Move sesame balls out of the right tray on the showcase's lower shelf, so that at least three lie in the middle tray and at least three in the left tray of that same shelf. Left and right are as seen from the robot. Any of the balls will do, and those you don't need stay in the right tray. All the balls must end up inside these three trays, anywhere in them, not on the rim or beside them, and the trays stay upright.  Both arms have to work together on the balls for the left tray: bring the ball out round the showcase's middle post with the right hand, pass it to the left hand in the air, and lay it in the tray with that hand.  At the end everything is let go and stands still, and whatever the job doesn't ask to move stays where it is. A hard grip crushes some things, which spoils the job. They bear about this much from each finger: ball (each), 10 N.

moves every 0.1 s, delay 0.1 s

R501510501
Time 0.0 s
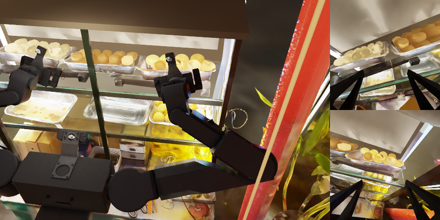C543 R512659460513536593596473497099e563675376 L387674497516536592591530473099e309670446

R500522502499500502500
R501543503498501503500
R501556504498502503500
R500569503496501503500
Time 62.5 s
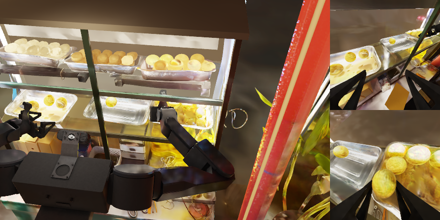C543 R491746508475559577597519516051e551730414 L375730482557535574579500439089e287688408

R503489492510500504500
R501488493511500505500
R499488497512500506500
R496489499513500507500
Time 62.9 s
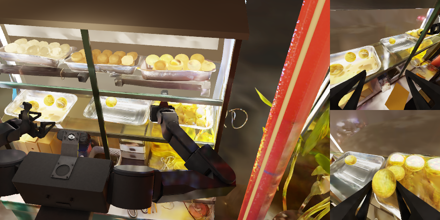C543 R490740508472542586595522521051e551734410 L375730482557535574579500439089e287688408

R490491505514499508500
R482492509515498508500
R469498516513499505500
R466503521510501501500
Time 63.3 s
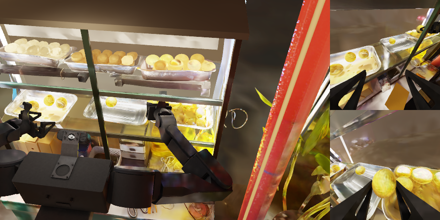C543 R484733513468518593593523527051e546740412 L375730482557535574579500439089e287688408

R451510523503500496500
R444509526499501491500
R444506523494501488500
R450511519489502487500e464479553
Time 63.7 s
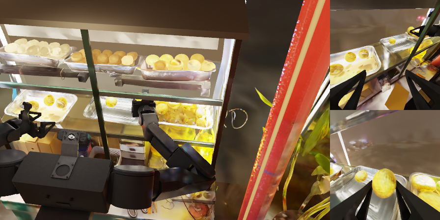C543 R464738522473523594596513524051e533742428 L375730482557535574579500439089e287688408

R464513515487501487500e472474543
R475514512487501488500
R489515508488502491500
R495517505490501493500
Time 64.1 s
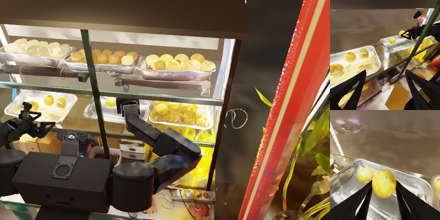C543 R452744527479544587598502522051e523735443 L375730482557535574579500439089e287688408

R501513503493501496500
R503512502494501498500
R502508500496501499500
R501506500497500499500
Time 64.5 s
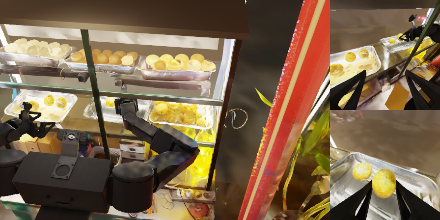C543 R452748528483551584598499520051e521733446 L375730482557535574579500439089e287688408

R499503500
hold
hold
hold
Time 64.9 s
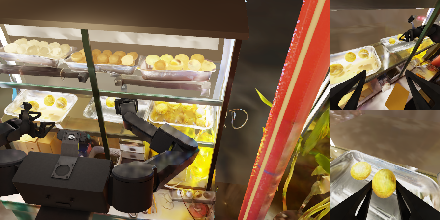C543 R452748528483552584598499520051e521733446 L375730482557535574579500439089e287688408

hold
hold
hold
hold
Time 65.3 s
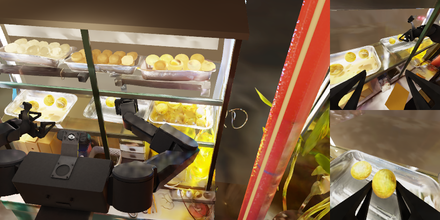C543 R452749528483553583598499521051e521733446 L375730482557535574579500439089e287688408

R501500500500500500518
R501499499500500500518
R502490496504500501511
R503481493508499502500
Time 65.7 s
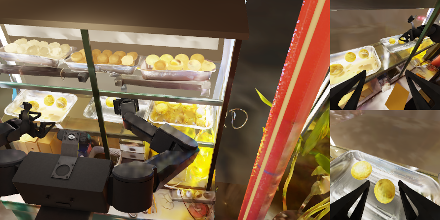C543 R452748527483552583598500520067e522733445 L375730482557535574579500439089e287688408

R509481487509497502500
R521485484508496502500
R542496480506496502500
R553505475504495502500
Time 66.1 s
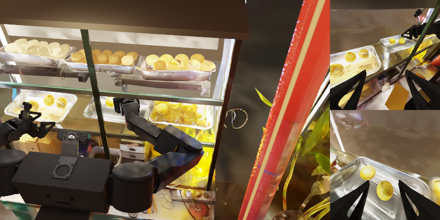C543 R456739523474540588596500529067e530732438 L375730482557535574579500439089e287688408

R566509472500495501506
R572507472498495501506
R572503476498496500500
R568506479497497499500
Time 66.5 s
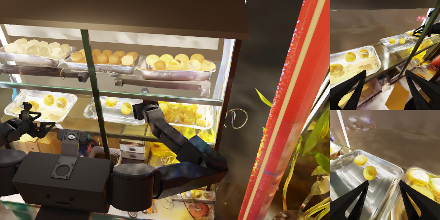C543 R479740513463540584592503539072e549728418 L375730482557535574579500439089e287688408

R561508484496496499500
R562512488494496498500e525471461
R557513495495498496500e517475473
R550512500496498494500
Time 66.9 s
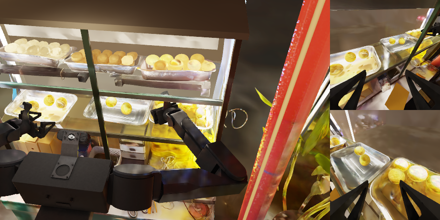C543 R498743506455545577587504549072e558720404 L375730482557535574579500439089e287688408

R528508506498496496507
R518508511499496495507
R506507515499497496500
R497504520
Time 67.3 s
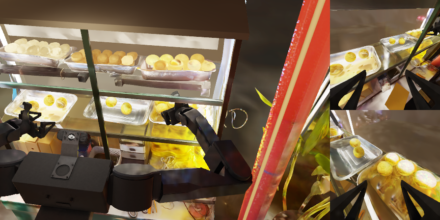C543 R505744509452548573584501555078e560716403 L375730482557535574579500439089e287688408

R493504513
R497505504
R504504500
R505504500
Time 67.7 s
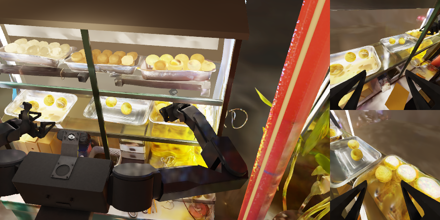C543 R502744512450548573583502556078e558717407 L375730482557535574579500439089e287688408

R505504499
R505504499
R503503499
R502503499
R502502500
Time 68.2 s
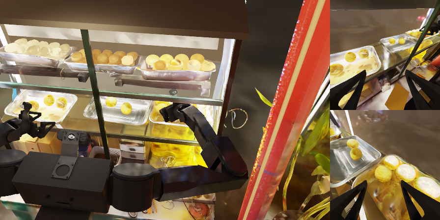C543 R502744512451548573583501556078e558717407 L375730482557535574579500439089e287688408

R502502499
R501501499
R501501499
hold
R494506506498499498490
R488511512496499497490
R484512518497500498484
